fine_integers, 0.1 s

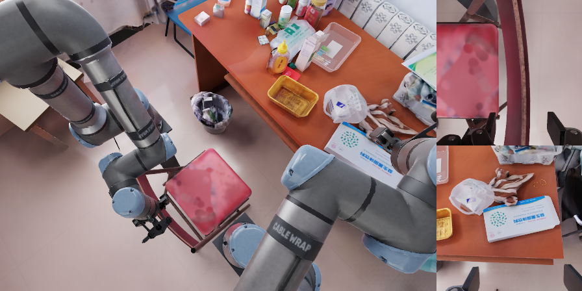R 371 -362 1219, 50 3 -87, 1 -100 -3, 88. L -169 -11 791, 3 -1 -100, -100 -1 -3, 57. Camera -61 -237 1779, 23 27 -94, 76 -65 0
37148,-36202,121902,-30079,-91,-8042,8759,-16883,-1121,79097,-22186,21953,-433,5717

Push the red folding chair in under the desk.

37148,-36202,121904,-30079,-92,-8042,8760,-16728,-742,77718,-22154,21910,-362,5739
